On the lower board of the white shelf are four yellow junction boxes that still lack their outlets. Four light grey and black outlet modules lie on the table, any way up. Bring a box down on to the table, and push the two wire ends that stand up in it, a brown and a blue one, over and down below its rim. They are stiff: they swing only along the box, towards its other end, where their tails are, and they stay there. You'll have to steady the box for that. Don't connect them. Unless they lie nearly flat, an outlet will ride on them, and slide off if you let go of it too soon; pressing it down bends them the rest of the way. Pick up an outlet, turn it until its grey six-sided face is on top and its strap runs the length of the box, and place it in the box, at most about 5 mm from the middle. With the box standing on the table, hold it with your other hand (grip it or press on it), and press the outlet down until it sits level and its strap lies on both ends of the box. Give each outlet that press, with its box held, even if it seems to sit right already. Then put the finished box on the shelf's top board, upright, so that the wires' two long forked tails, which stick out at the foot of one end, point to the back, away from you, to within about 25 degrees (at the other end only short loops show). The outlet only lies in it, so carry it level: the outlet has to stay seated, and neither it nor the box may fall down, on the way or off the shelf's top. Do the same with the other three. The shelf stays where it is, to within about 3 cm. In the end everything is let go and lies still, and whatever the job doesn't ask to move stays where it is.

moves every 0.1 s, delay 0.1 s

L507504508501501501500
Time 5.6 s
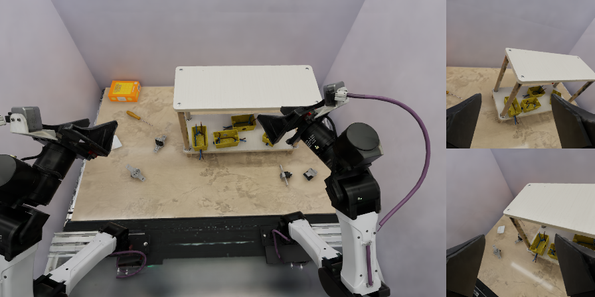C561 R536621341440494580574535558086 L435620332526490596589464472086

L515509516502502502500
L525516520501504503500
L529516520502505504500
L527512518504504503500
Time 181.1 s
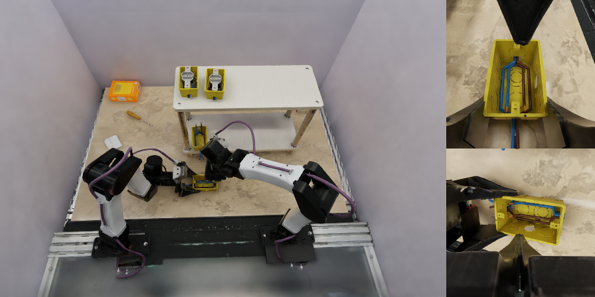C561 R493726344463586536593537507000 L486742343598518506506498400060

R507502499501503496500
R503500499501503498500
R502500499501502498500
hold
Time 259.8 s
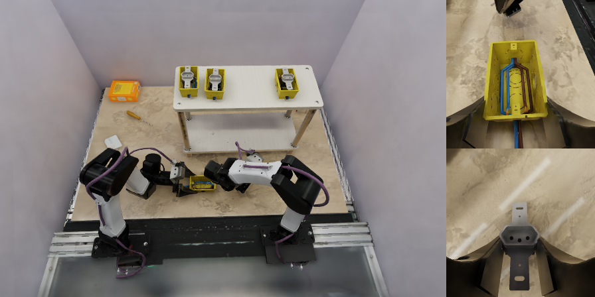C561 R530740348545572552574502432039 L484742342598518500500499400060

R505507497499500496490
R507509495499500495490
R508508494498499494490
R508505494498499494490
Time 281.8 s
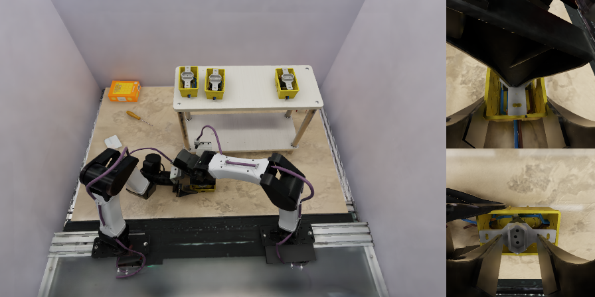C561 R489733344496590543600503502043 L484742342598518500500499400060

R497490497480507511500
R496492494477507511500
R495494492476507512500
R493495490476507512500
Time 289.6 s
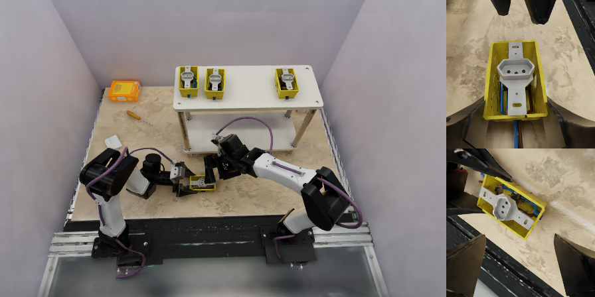C561 R501727343443579521577543547085 L484742342598518500500499400060

R502501505520477515500
R503501504520477515500
R503501503520478515500
R502500502521478515500
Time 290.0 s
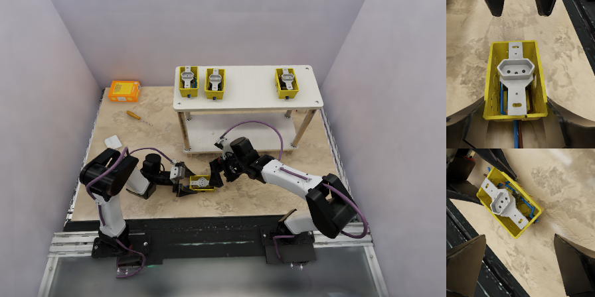C561 R504728343431569521563543565085 L484742342598518500500499400060

R501500501522478515500
R502500501522478515500
R502501501522478515500
R502501500522478515500
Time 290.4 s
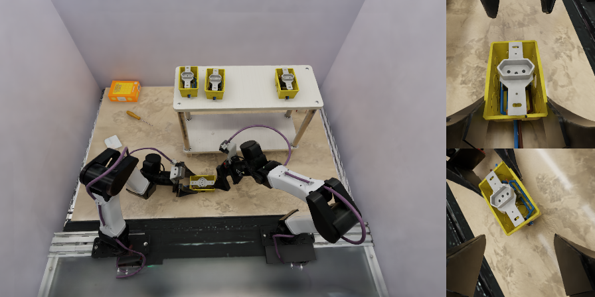C561 R506729343420558518546538580085 L484742342598518500500499400060

R502501498523478515500
R503501497523478515500
R503503496522478514500
R503504495522478514500
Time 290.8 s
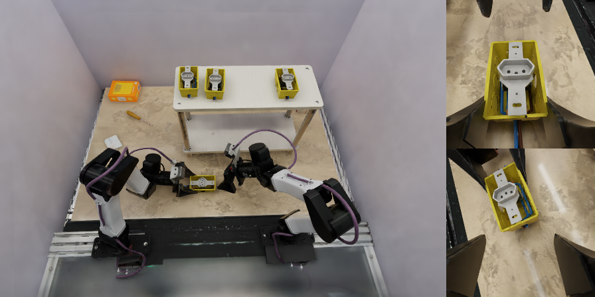C561 R508729343412545513528528592085 L484742342598518500500499400060

R502505494522478514500
R503506493522479515500
R501506492522479515500
R500506491522479514500
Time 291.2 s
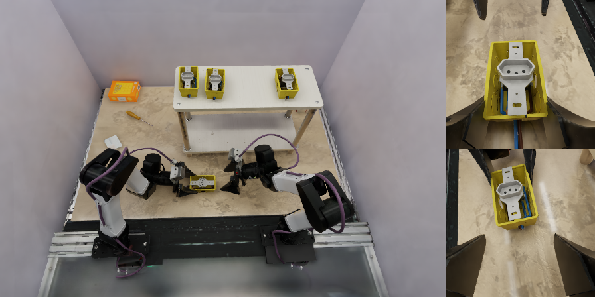C561 R510732343406534505511515598085 L484742342598518500500499400060

R496506492517484511500
R495507493511489508500
R496509493506493505500
R497510493503496503500
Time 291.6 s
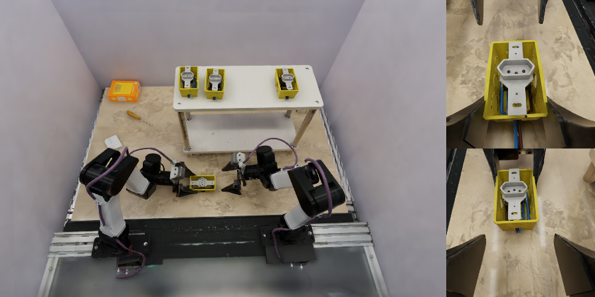C561 R509733344403526499499503600085 L484742342598518500500499400060

R496511492501496502500
R496513491500497502500
R496514491498497501500
R498511491
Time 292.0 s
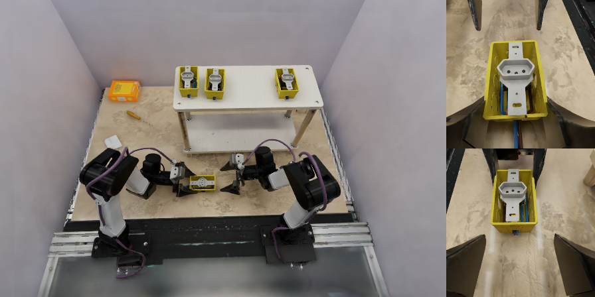C561 R508735344403524498498501600085 L484742342598518500500499400060

R500508492
R501506492
R502507492
R502507492
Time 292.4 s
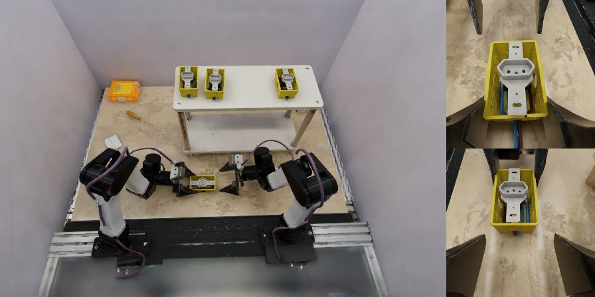C561 R507736344403524497497501600085 L484742342598518500500499400060

R502507492
R501507492
R501505494
R500501496
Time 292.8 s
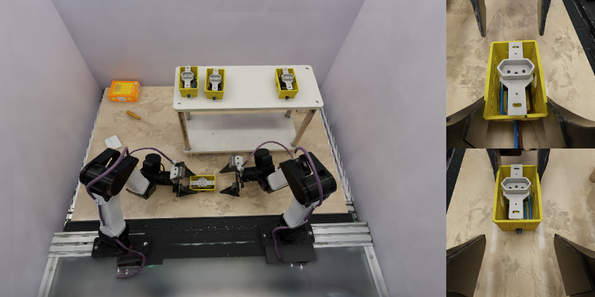C561 R507738343403525497497502600085 L484742342598518500500499400060

R499499498
R499498498
hold
hold
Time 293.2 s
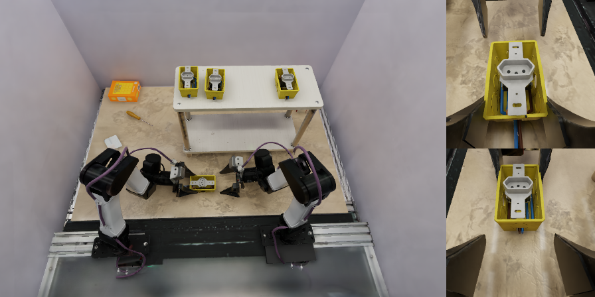C561 R507738342403524496496502600085 L484742342598518500500499400060

hold
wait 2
R493498503502501501500
R485496506503502503500
R479497506503502503500
